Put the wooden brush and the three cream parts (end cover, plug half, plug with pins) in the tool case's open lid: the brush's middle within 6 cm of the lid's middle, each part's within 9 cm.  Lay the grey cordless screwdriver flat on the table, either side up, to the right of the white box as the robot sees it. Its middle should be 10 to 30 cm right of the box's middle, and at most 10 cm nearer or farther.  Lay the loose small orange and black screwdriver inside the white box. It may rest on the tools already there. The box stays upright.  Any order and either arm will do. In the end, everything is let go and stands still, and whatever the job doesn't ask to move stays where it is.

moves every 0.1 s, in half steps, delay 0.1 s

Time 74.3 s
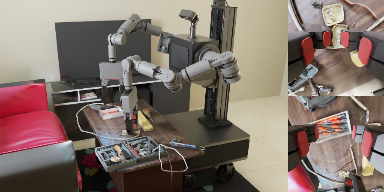C520 R444687743501600500599499517106e480550793 L481711670507600505528493596018e532610632

L500506500500500500494
L505508498501500498486
L505512491499500497487
L501502496
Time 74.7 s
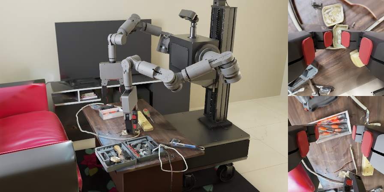C520 R444687743501600500599499517106e480550793 L481711670507600506528493596007e532610632

hold
L499490502
L500482500
L500462500
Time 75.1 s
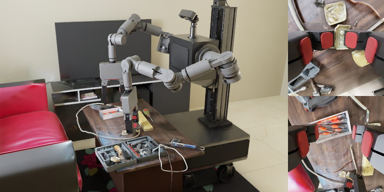C520 R444687743501600500599499517106e480550793 L481710669508600505528493596002e532609632

L500444500
L498428499
L500422500
L500454500
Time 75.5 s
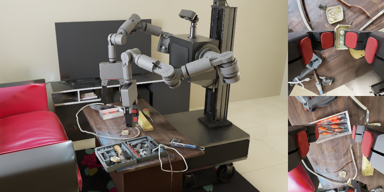C520 R444687743501600500599499517106e480550793 L481698669508600505529493596002e531602631

L500488500
hold
L500502500
hold
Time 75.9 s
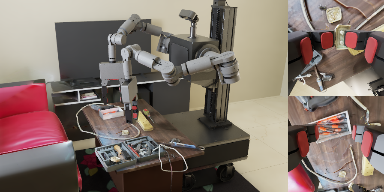C520 R444687743501600500599499517106e480550793 L481694669508600505529493596002e530598629

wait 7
L477504470499488504498e501498485
L420510392496456511498e501490451
L367508292495422519498e505478415
L352496226492406527498e513472394
L381484223492414527498e518472402
